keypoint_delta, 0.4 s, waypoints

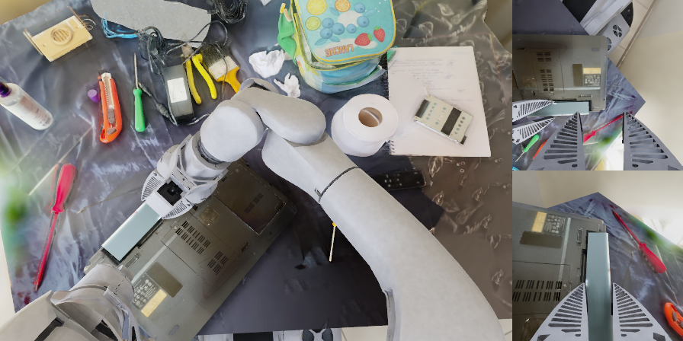R -163 716 137, -51 84 -19, -72 -30 62, 43. L -200 571 -27, -27 96 10, -62 -10 -78, 70. Camera 781, 4 96 28, 100 -4 0

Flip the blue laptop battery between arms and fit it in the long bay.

R500501502491496506509504491 L500500500497500496502500503
